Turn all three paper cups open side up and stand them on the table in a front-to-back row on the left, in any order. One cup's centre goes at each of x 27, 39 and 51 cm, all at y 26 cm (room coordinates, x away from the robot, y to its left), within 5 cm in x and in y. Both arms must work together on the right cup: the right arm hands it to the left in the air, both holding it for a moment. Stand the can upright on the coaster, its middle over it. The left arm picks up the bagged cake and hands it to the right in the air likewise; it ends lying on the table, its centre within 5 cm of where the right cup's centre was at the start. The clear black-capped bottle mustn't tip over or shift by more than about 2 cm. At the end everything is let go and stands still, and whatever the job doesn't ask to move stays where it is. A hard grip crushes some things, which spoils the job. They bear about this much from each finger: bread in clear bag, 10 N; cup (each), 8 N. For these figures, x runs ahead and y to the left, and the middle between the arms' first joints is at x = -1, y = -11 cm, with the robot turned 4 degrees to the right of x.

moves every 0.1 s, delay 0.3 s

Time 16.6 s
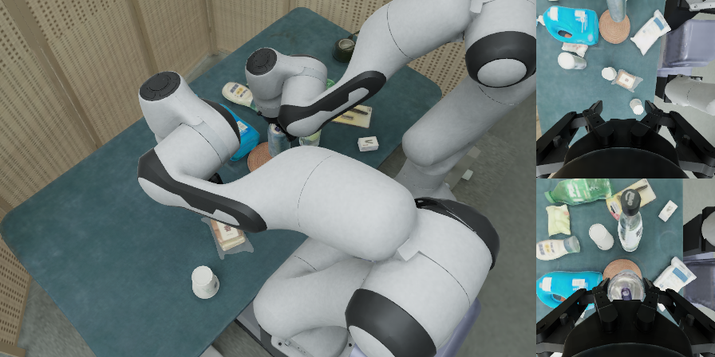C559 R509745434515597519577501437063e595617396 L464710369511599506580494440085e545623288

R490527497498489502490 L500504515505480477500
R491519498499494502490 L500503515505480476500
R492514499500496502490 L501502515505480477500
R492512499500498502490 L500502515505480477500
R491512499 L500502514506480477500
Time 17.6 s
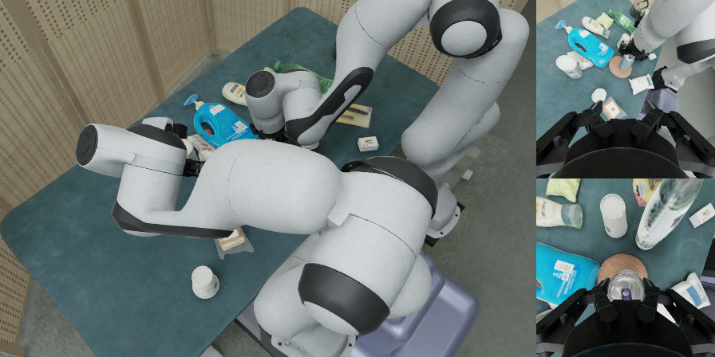C559 R507759434513597520590497456063e585619411 L465713379548579539588457478085e530617297

R491508498499501503516 L501503513506481477500
R493508497 L502504513506481476500
R495507497 L502504512507480476500
R495493496 L502504512507480477500
R495480494 L502504512507480477500
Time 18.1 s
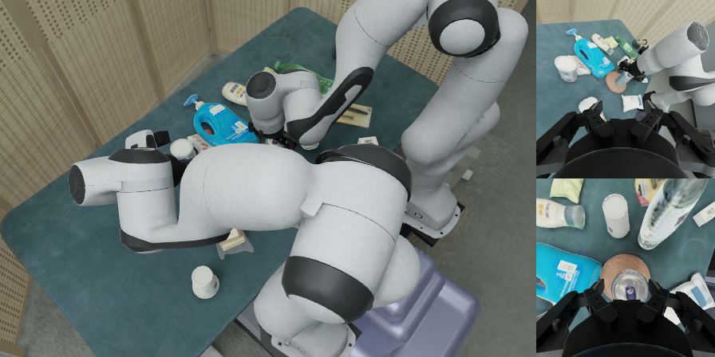C559 R505760435511597520590499456085e585619412 L465713385555561557577437493085e524616301

R495464492499494500500 L502503511507481478500
R497451489498488499500 L502502511507482478500
R500451492500487499500 L501502507505486483500
R503447498502484500500 L501502508505486482500
R505448501501482500500 L500501509506484481500
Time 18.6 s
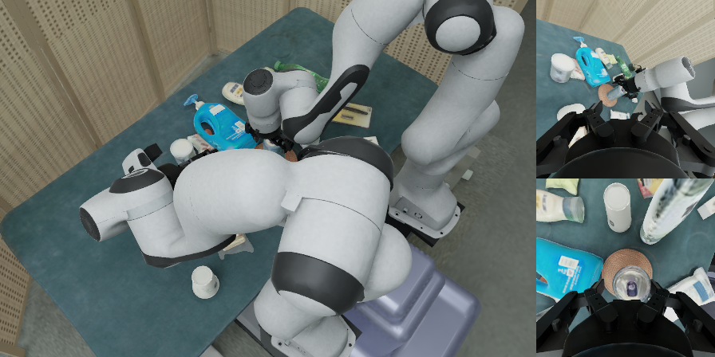C559 R502758432510598514591497458085e585619411 L465714390551541575559420503085e521616302

R507456515499479499500 L500501511507482479500
R507464530498478499500 L501503511508481478500
R507475540496477499500 L501504510508482478500
R507484543494477499500 L501504509507483479500
R506489533494481499500 L501503507506486482500
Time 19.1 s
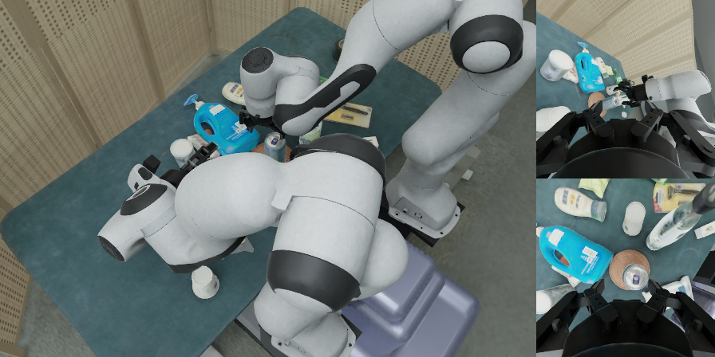C559 R500743436506599516598498479085e592617401 L465714395542525587540409507085e519616303

R504492532494481499500 L500502508506487483500
R502494532493480500500 L500501509506486482500
R500495526493482500500 L500501509506488484500
R505499529493481500500 L501503509506487484500
R510502531492479500500 L501503510506486483500
